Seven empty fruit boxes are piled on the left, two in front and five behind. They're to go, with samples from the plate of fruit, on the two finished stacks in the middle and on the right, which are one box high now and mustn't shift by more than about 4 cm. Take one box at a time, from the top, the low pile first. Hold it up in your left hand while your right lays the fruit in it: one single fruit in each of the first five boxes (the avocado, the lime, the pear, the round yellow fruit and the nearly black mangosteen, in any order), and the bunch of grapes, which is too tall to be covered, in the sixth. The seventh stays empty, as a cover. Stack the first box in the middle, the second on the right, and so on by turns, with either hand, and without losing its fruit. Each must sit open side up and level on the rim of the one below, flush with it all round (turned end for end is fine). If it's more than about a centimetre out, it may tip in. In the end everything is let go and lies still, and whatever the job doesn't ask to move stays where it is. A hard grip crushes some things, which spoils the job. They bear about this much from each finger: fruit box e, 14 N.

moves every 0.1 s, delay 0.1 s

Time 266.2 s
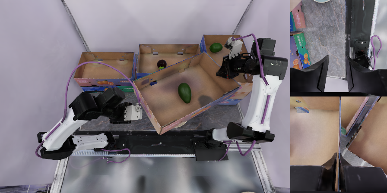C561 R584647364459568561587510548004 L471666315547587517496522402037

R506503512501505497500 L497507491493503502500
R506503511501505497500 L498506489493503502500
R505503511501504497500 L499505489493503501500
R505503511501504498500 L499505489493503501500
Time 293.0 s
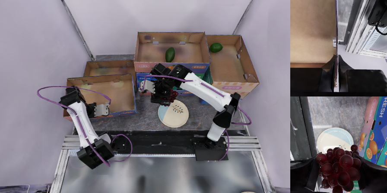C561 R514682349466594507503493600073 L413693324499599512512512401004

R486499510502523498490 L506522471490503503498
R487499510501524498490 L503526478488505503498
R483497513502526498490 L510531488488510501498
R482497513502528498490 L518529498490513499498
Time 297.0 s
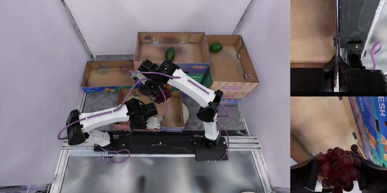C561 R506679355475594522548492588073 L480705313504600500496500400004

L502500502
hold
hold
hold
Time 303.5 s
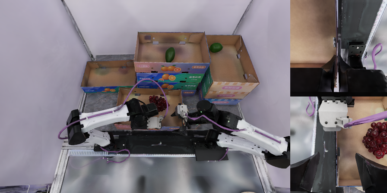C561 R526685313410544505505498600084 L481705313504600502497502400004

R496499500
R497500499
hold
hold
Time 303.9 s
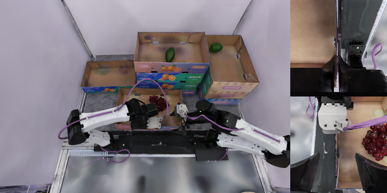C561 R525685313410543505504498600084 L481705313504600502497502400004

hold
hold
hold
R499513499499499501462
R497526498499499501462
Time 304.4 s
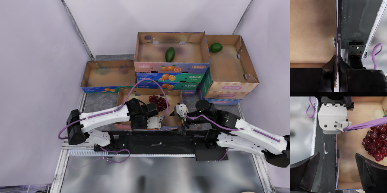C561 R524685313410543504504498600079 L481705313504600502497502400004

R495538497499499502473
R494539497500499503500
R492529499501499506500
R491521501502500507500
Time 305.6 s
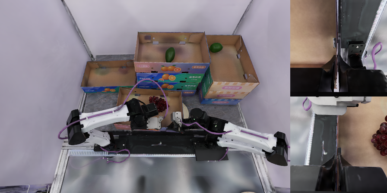C561 R522703312409540503503500600004 L481705313504600501496501400004

R500500500 L502492501501500498540
L502485501502500497540
L501470501502500496536
R497491502503499503497 L499458499501500496506
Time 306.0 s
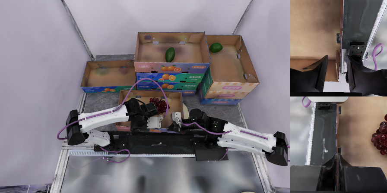C561 R523706311410544502503503600004 L482703314508600504496504400042

R494486503504499506497 L495452497500499498500
R495484503504499506497 L482456499501499500500
R496482503504499505497 L470461501501499501500
R497483503504499505497 L467471502501499503500
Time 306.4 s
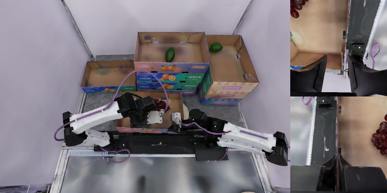C561 R523707311410545501503504600004 L485688316519598509498510401046

R500482503503499503497 L460477507502499504500
R504481503503499502497 L457483511503500504500
R507480503 L452487515503500504500
R507482503503499501497 L460490511502502504500
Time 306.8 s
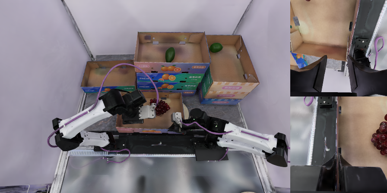C561 R524705311410544500502504600004 L475680320522596516504516401046

R509482502 L461492510502503504500
R511482501 L461493510502503503500
R513482501502498500497 L457493513503502502500
R511484500 L465495508501503502500
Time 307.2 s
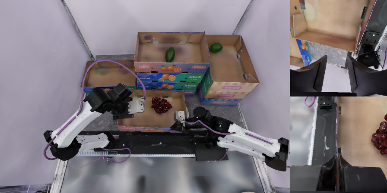C561 R527702311410543501502503600004 L463676327522594526510524403046

R509481499502497500497 L469497506500506502500
R508479498502496500497 L470500507499507501500
R508475498502496501497 L465499511500505499500
R506479499502497502497 L478501506498507499500
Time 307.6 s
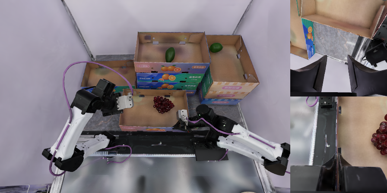C561 R530699311410544500502503600004 L450673332520592535517532407046

R505476499502497501497 L482502506499510497500
R504473497502497501497 L483502509499511496500
R504466498502497501497 L473502514500507494500
R502458499502498501497 L472504517500508494490
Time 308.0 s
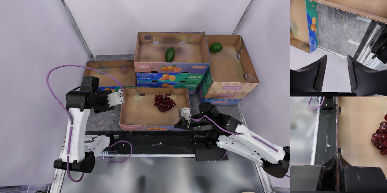C561 R531693311410544499501503600004 L438673336518590540521536409046

R502456500 L477504520500511492490
R502456499 L479505524499512491493
R503467499 L488504520499512491500
R503466499 L488504520500511491500
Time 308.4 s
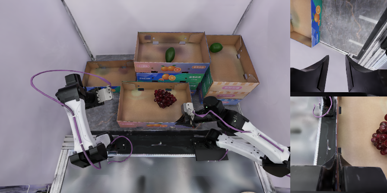C561 R531680312409542500500501600004 L425674342518590540523536410036

R503463499500500499497 L486505521500510491500
R503455500 L479502524500507491500
R502463500 L486503520499507491500
R502463499 L491507521498507491500
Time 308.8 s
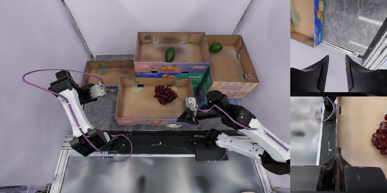C561 R531668312409542500500501600004 L416675349522590539521534408036

R503464498 L495509521498507492500
R503459498 L492509524497507493500
R501454497500501499497 L493514527495506493500
R500454495 L496518527494506494500
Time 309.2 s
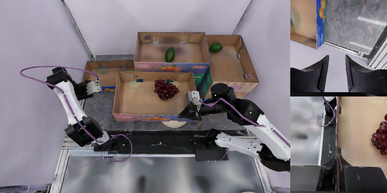C561 R531656312409542500500501600004 L411678355525590535518531407036

R501460495 L501519523494506495500
R500460496498503497497 L505520523493506497500
R499461498498506497497 L507521523492506498500
R499468499498506497497 L506519520492505498500
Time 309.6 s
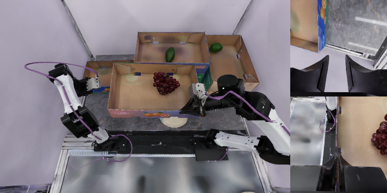C561 R530641311409540500499500600004 L409683363527592530513527405036

R499467500498509497497 L506521520491503498500
R501465503498512497497 L507522520490502498500
R502473504499511497497 L508518515492502498500
R503473507499513498497 L509520515491502497500
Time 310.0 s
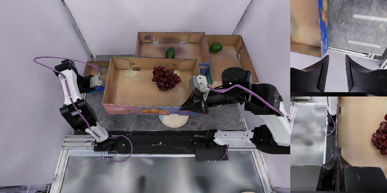C561 R527628309409541502502501600004 L409689370526594523508522403036

R506477508499515497497 L509520514491501498500
R508473509499517497497 L511522518490502498500
R509469511500518499497 L513526520489502498500
R511478520499521498497 L512527521488502498500
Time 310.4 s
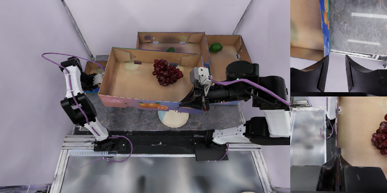C561 R526619309409541508510501600004 L411694377525595518504517402036

R514488526499523496497 L511526520488501498500
R514497526499522495497 L510523516489501498500
R515504525499520495497 L509519510490500497500
R515506523499517495497 L508515505491500497500
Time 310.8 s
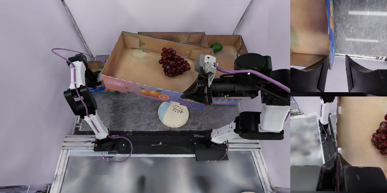C561 R527612315411541523525502597004 L412700385523597512501512401036

R515505522499515497497 L508512502492500496500
R514502521500514498497 L509512499492500496500
R512502520501513499497 L510512497491500496500
R511501517501511499497 L510512496491500496500
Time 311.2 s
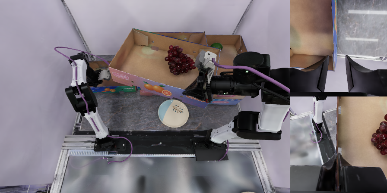C561 R530613319415543530535502594004 L412702389522597511501511401036

R510500517501511499497 L510512496491501496500
R511500517501511499497 L510512495490501496500
R510500515501510499497 L510511494491500495500
R508500513501509499497 L510510491491500495500
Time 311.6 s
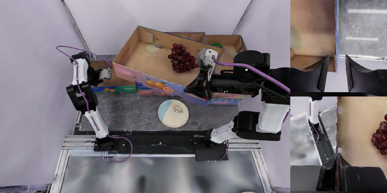C561 R532614321417544535540502592004 L412703391521597510500510401036

R507500510501507499497 L510509488491500495500
R506500509501507500497 L510508488491500495500
R506500508501506500497 L510508488491500495500
R507500508501506500497 L510509488491500495500
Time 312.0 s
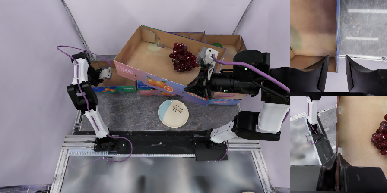C561 R532614322418544536542502591004 L412704392521597509500509400036

R506498508501505500497 L510508489492500495500
R504498506501504500497 L508505490494500496500
R503498502 L506501494496500497500
L504499497
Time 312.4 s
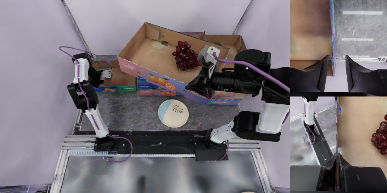C561 R534613324420543541546501589004 L413706389523597503501503400036

R499502499 L503499499
R499502499 L502501500
R498502499
R498502499
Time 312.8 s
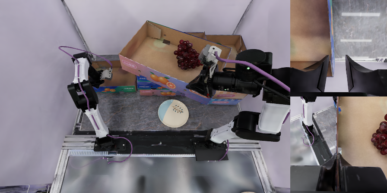C561 R534613325420543542547501588004 L414705389525597502501501400036

R499501498
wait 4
R501505505499502499497 L498505507499500500500
R503510511499504499497 L496509514498500500500
R508511517499509499497 L497509515
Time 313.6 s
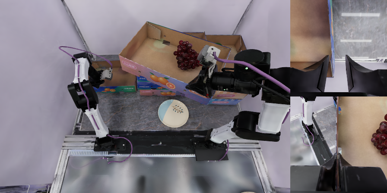C561 R534615325421545542548501588004 L414706390525597501501501400036

R511506522500513501497 L498504509
R514498526502516504497 L499498501
R516497532503519505497 L499493500
R521500538503522504497 L499493500
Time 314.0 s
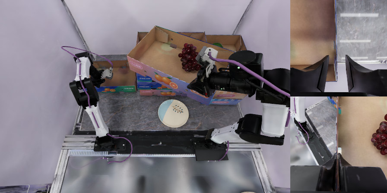C561 R538620330428549548556502582004 L414710393526597499500499400036

R524502540504524503497 L499493500
R527500541504524503497 L499493500
R528499541504525503497 L499494500
R531496542504525503497 L499496499
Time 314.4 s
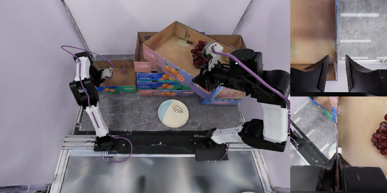C561 R546623340441550563573502568004 L414709393526597500501500400036

R532495541504524503497 L499498499
R534494540504523502497 L499498499
R535493539504522502497 L499498500
R525494531503516501497 L499498500
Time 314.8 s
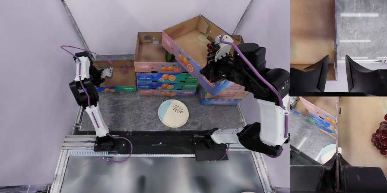C561 R557623351458548577588502548004 L414709393526597499501499400036

R524494532503514501497 L499498500
R525492532503514500497 L499498500
R525489530504513501497 L499498500
R530486529504513500497 L499498500
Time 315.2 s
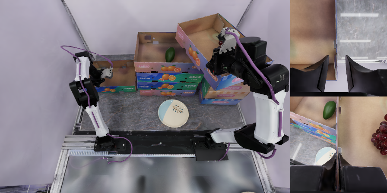C561 R566624360472549582595502531004 L414709393526597499501499400036

R532486528504513500497 L499498500
R526487521504509500497 L499498500
R527492522503509499497 L499498500
R528494523503509499497
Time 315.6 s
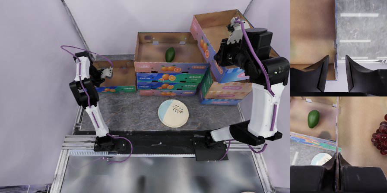C561 R576622368484548586599503517004 L414709393526597499501499400036

R523492520503507499497
R526494524504508498497
R527495526505508498497
R523494521505506499497
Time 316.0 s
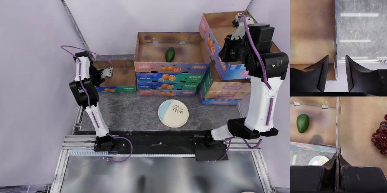C561 R583623374493550587600503507004 L414709393526597499501499400036

R522503525504506498497
R517512528503504498497
R513522531503504498497
R510523529505504499497
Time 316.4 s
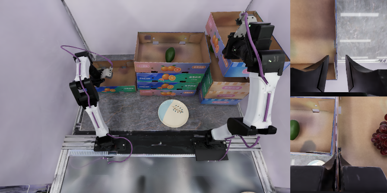C561 R590627381499551586600503499004 L414708393525597499501499400036

R507515522508502499497
R508505517511502499497
R509495514512502499497
R508493510511502499497
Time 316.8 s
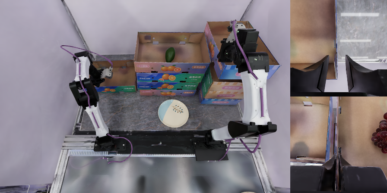C561 R591640387501554584600502498004 L414708393525597500501500400036

R507494507510501498497
R505497505508501498497
R506495503507501498497
R506493502507501498497
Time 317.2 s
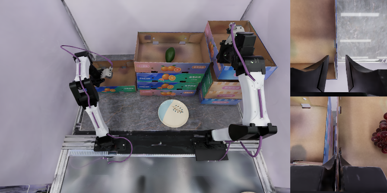C561 R591643389501552586600503497004 L414708393525597500501500400036

R506493502507501498497
R506495500506501498497
R506496499506501498497
R506495500506501498497
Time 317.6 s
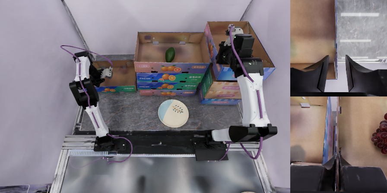C561 R591645389501551586600503497004 L414708393525597500501500400036

R506493500506501498497
R506490500506501498497
R506488501506501498497
R506488500506501498497
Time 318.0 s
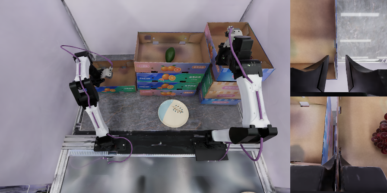C561 R591646389501550586600503497004 L414708393525597500501500400036

R506488500506501498497
R506488500505501498497
R505489500505501498497
R504492501503500499497
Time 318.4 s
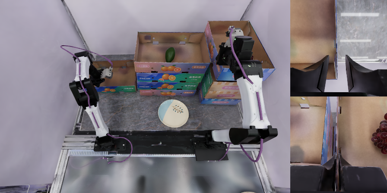C561 R592645389502548588600502497004 L414708393525597500501500400036

R502496501
hold
hold
hold
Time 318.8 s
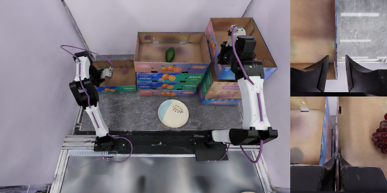C561 R593643389503546589600501496004 L414708393525597500501500400036

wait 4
R499506499
R500510498
R500511498
R501513498
R501511498
R501509498503499500497
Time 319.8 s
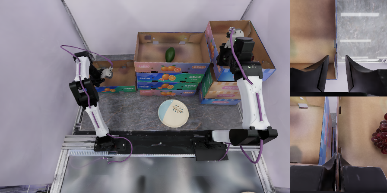C561 R593647389502548588600502497004 L414708393525597500501500400036

R501508498503499500497
R501507499503499500497
R500507500
R500506500
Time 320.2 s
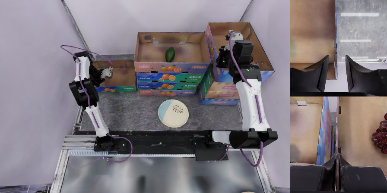C561 R593649388502547588600501497004 L414708393525597500501500400036

R500504500
R500503499
R500503499
R500503499
